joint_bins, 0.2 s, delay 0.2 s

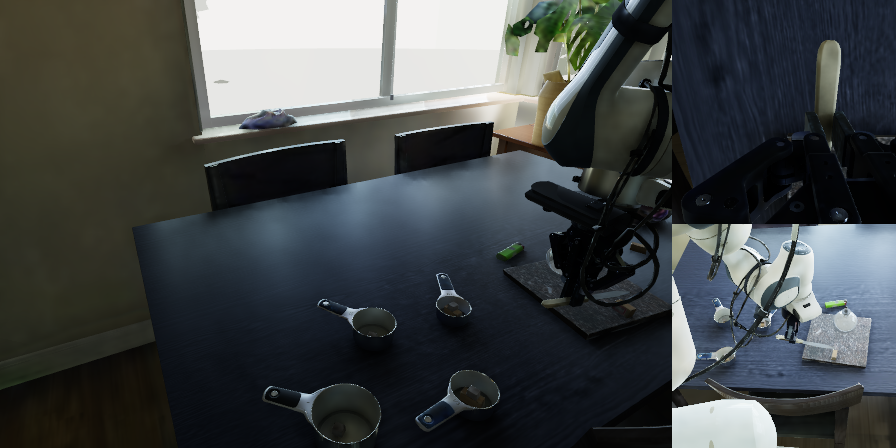R joints 14 31 -20 -132 43 154 54, 487 -74 82, -1 12 -99, 99 -15 -2, 13. Camera 186 513 483, 79 -42 -45, -47 -88 0

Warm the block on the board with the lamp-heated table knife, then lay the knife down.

126 131 131 130 131 130 126 1
